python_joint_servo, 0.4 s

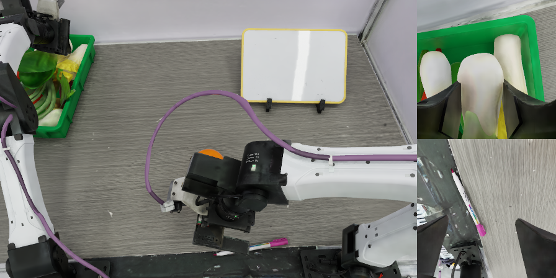R joints 73 83 59 -53 1 -6, 79 -61 97, 7 22 -97, 98 -19 3, 89. L joints 12 147 135 -29 13 22, 645 411 91, 76 -9 -64, -22 -97 -13, 45. Camera -120 -3 723, 54 -2 -84, -5 -100 -1
right.servo_j([1.273, 1.441, 1.031, -0.932, 0.010, -0.103])
right.gripper.move(0.089)
left.servo_j([0.207, 2.567, 2.353, -0.515, 0.235, 0.383])
left.gripper.move(0.045)

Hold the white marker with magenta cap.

right.servo_j([1.322, 1.244, 0.803, -0.893, -0.094, -0.366])
right.gripper.move(0.085)
left.servo_j([0.206, 2.548, 2.549, -0.677, 0.087, 0.436])
left.gripper.move(0.000)
